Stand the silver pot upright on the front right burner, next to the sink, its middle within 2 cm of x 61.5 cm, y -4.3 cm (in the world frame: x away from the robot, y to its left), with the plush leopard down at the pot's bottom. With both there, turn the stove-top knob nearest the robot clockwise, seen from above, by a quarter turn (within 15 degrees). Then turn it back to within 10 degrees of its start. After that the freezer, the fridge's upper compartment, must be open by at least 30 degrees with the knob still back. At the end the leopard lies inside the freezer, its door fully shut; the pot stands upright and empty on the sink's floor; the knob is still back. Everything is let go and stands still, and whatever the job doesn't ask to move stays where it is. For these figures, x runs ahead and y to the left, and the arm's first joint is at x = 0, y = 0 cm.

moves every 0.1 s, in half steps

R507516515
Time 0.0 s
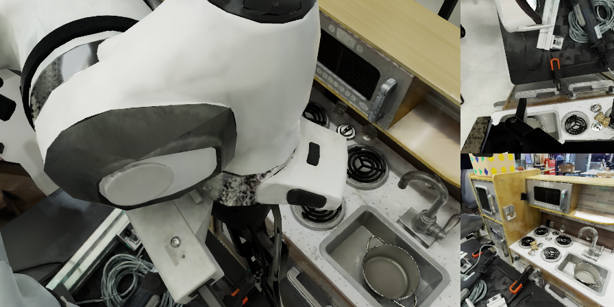C557 R497628303496600495446502584085e388553265

R511532531498498498500
R523562561496496499500
R531584588493494497500
R537602605491494497500
R539608611492494499500
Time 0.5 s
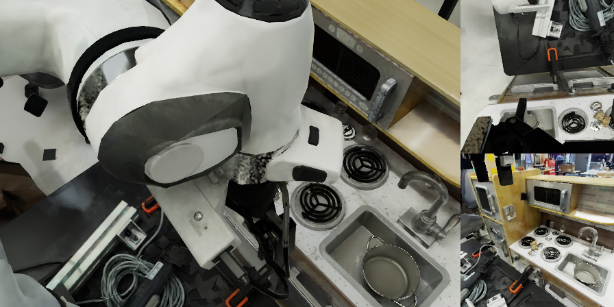C557 R502640314499600493443505582085e396548268

R541610611492494499500
R543610610492496499500
R543610610492496499500
R546608612492496499500
R548606613492496499500
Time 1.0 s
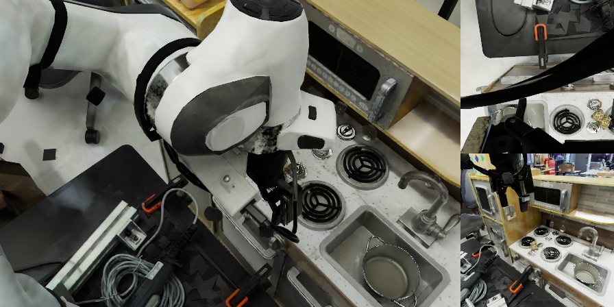C557 R507658331501599489439510579085e415540280

R552604615492494499500
R553606617494492499500
R555608616496488499500
R555608616498484498500
R555608616500482498500
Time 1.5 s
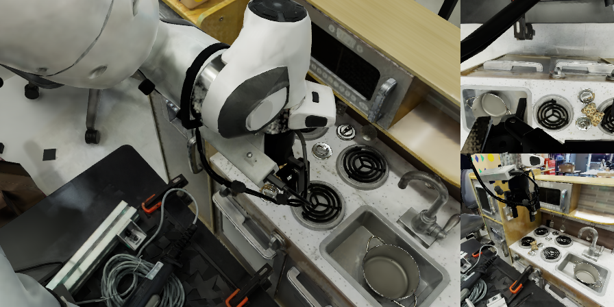C557 R515679352503599488433511573085e440542300

R553608619504478497494
R551608621508474497494
R547608622511470496492
R547608622516464497500
R545608622518460497494
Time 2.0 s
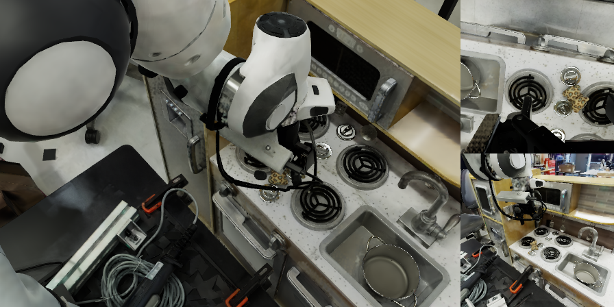C557 R521698373506600496422507562076e459552317

R545608622520458499500
R545608620522458498493
R547608618522458500500
R541614596517468503500
R535618575511476504500
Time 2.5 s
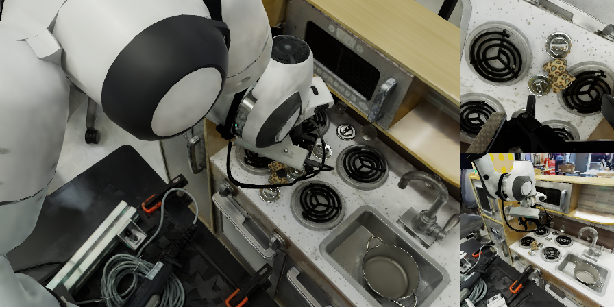C557 R526715391506599508410502544068e473566327

R527602552507486505500
R521584537503490504500
R517550526503494504500
R516522520
R513504516
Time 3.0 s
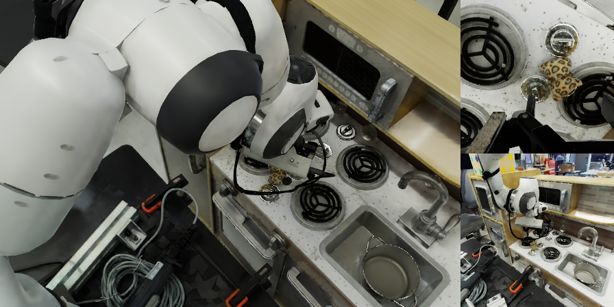C557 R528731396503599510408499540068e481579332

R510496510
R507494507
R505496503
hold
hold
